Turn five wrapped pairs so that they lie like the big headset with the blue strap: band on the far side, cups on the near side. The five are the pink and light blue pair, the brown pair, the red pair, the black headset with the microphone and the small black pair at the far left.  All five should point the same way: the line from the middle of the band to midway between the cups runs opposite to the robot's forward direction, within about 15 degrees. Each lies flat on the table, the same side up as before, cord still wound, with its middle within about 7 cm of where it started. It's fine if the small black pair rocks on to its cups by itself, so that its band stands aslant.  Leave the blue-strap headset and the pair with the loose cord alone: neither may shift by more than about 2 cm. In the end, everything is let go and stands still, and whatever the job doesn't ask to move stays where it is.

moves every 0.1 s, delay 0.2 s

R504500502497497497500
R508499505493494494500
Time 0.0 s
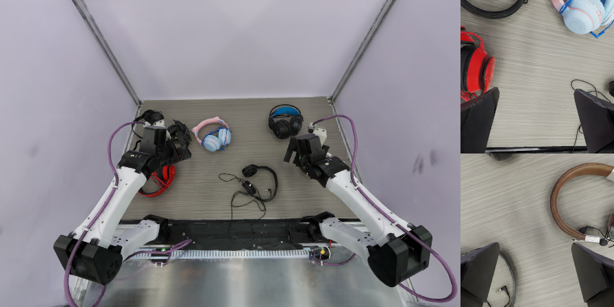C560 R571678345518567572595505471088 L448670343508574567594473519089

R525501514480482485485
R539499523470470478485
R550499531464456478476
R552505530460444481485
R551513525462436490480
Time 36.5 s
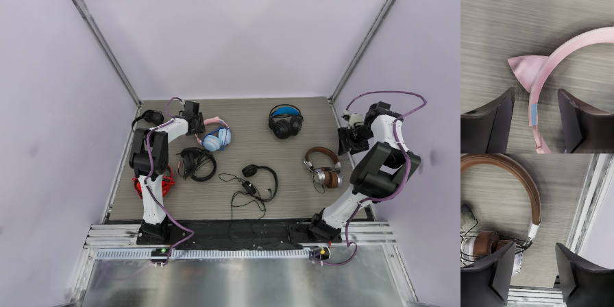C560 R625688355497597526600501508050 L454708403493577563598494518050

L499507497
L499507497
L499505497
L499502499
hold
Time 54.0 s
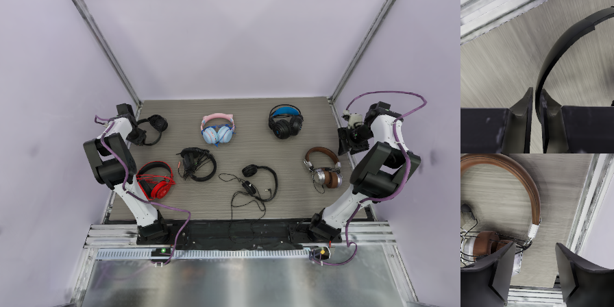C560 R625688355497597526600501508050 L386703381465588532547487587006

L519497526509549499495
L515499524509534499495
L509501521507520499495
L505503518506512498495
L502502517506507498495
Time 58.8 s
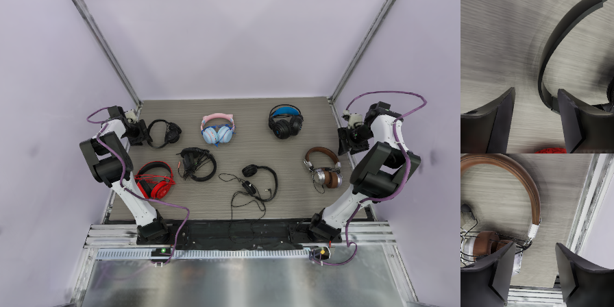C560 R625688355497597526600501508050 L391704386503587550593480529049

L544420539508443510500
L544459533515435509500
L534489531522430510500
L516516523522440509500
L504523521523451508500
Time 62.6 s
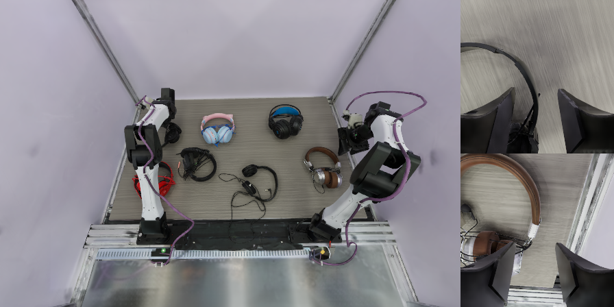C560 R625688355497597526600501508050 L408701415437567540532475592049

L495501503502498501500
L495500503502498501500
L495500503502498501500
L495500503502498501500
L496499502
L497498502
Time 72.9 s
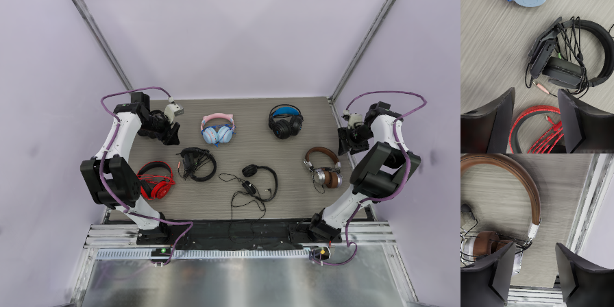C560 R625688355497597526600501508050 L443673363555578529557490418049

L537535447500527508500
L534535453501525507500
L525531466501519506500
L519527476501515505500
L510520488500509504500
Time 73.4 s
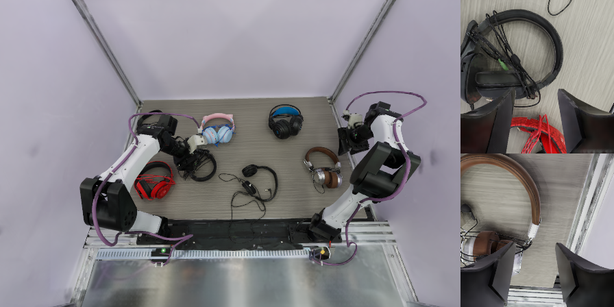C560 R625688355497597526600501508050 L461684339555583509525494404049

L505515495500506503500
L500510499499503502500
L499508500
L498507498498502502500
L498507498497502502500
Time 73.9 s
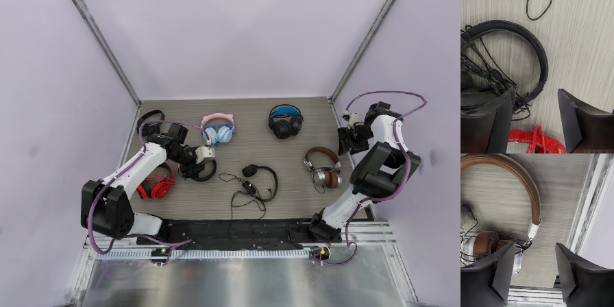C560 R625688355497597526600501508050 L465689334554584506516497401049

L498507497497502502500
L498507497497502501500
L499507496497502501500
L499507496497501501500
L499507496496500501500
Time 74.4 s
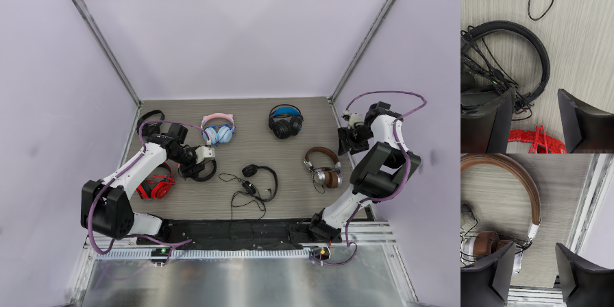C560 R625688355497597526600501508050 L465689335553584507515498401049

L499505497496500501500
L499503497
L499500498
L500498500
L500498500
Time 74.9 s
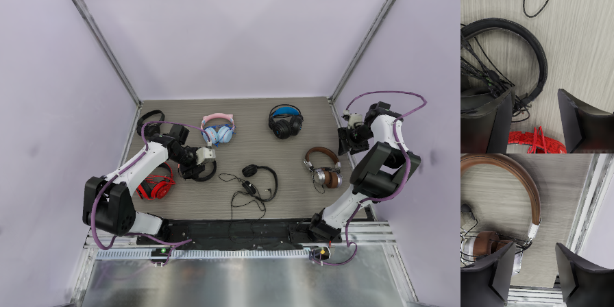C560 R625688355497597526600501508050 L465691334552585503515495401049

L500498501
L500497501
L501497501
L501498502
L501498502
L501497502
L505508499501501499500
L509518495
L512532494501502499500
L514542492
L512540499
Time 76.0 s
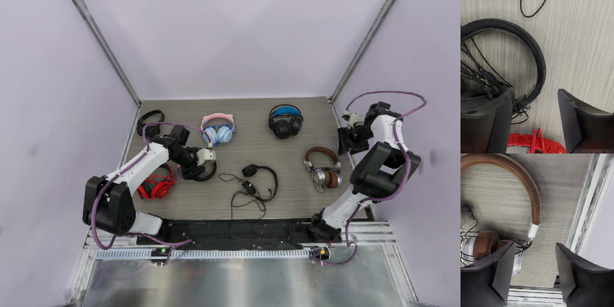C560 R625688355497597526600501508050 L465693332552585502513494401049

L511537504
L509528507503498499500
L507521507503498499500
L505513505
L502509504
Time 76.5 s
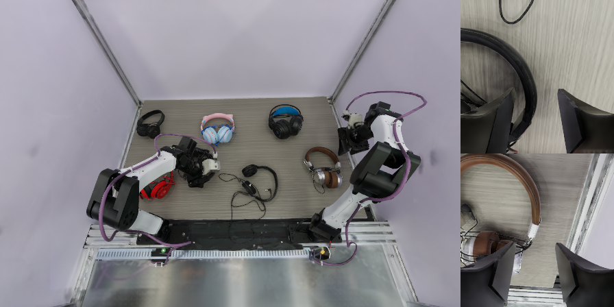C560 R625688355497597526600501508050 L469706330553585500510494401049

L501508501
L500508499
L500508498
L500508497
L499507497
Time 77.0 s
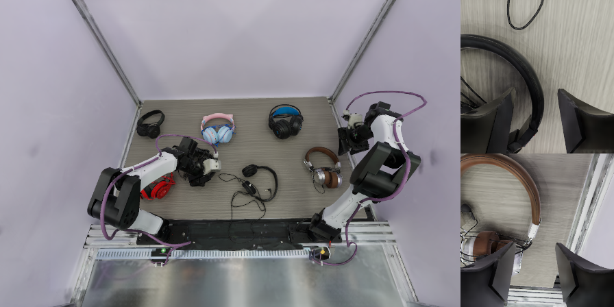C560 R625688355497597526600501508050 L470707332554584503511497401049

L499504499
hold
hold
hold
hold
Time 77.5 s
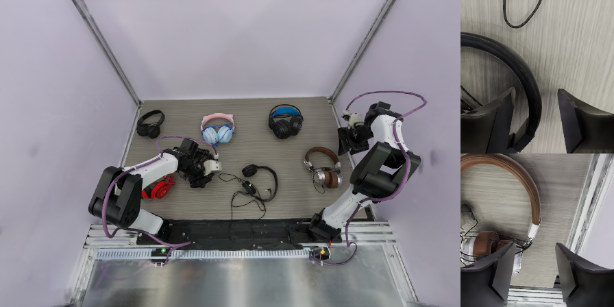C560 R625688355497597526600501508050 L469709331553585502512495401049

hold
L500500499500500500460
L500500499500500501460
L500500499500500501462
L500500499499501500485
L500500499499501500485
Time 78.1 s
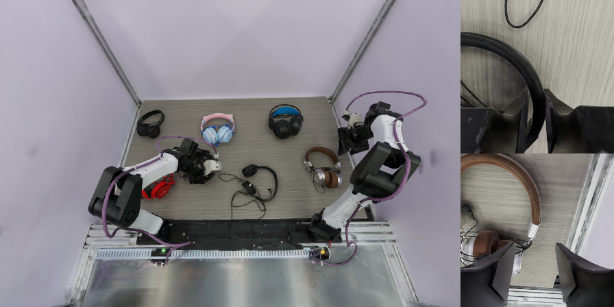C560 R625688355497597526600501508050 L469709331553585503512496401016

L500500499499501500485
L500494498
L500489499
L500476499
L501463501500499500490
L503452509501493499490
L505443518504487498490
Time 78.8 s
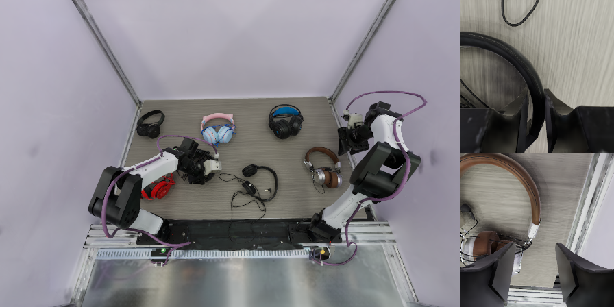C560 R625688355497597526600501508050 L469707330551586500512493401016

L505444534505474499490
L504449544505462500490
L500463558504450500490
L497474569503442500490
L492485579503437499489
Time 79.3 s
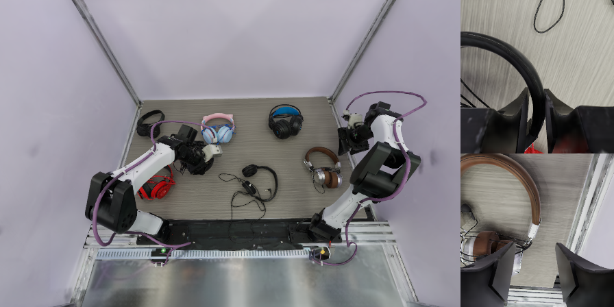C560 R625688355497597526600501508050 L470692338549586513535493407014

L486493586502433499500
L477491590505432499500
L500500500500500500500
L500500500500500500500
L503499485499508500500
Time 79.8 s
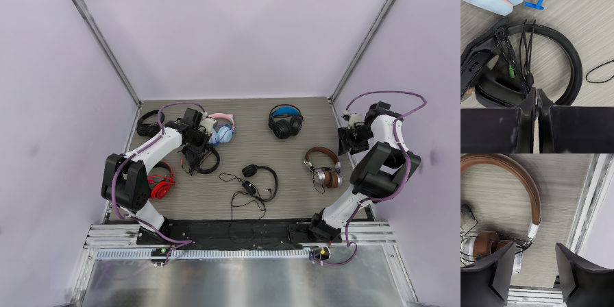C560 R625688355497597526600501508050 L468691362527589537586495449000

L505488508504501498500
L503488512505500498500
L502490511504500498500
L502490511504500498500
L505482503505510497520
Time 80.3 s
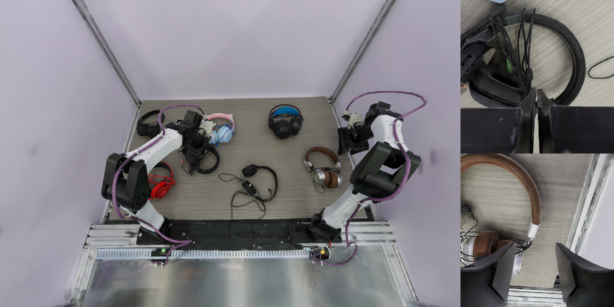C560 R625688355497597526600501508050 L468693357527591532584494446000

L509476493505520497520
L514477476506537496540
L517477463508549494531
L517484460510551492524
L516497459510548492507
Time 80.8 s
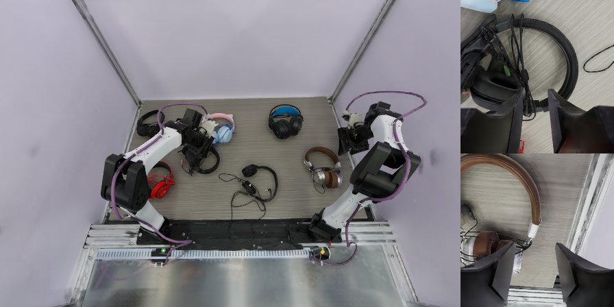C560 R625688355497597526600501508050 L470690356535589529573493432035

L511505470506534495500
L508504481504521496500
L506499492503512497500
L504498493502507498500
L503498494502505498500
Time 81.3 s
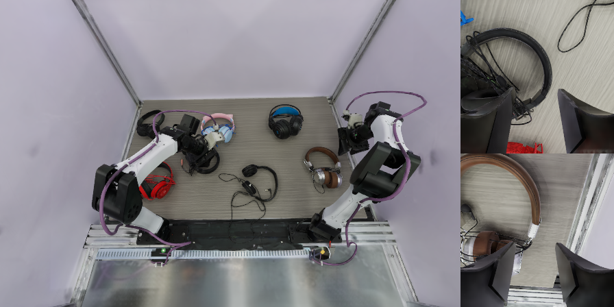C560 R625688355497597526600501508050 L474688347551584517539495408049

L502498494501504498500
L502498495501503498500
L501497497
L501498498
hold
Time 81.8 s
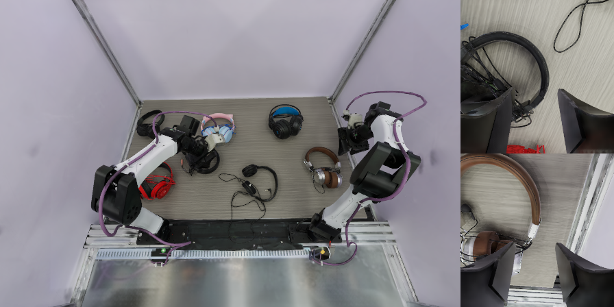C560 R625688355497597526600501508050 L475688346553583516535496406049

hold
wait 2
L499513496499502502500
L499526491498504503500
L500540490498505504500
L502548493499504504500
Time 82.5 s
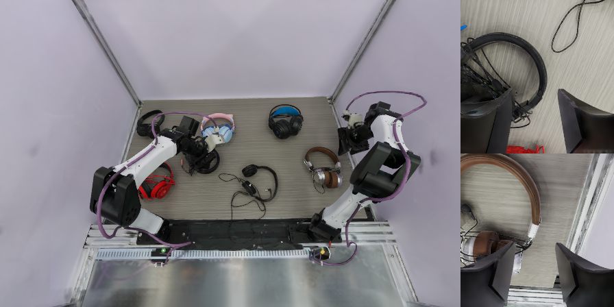C560 R625688355497597526600501508050 L475689344553583515533496406049

L505546501501503503500
L506543506
L505531510503500502500
L503522512503499501500
L501513511503498501500
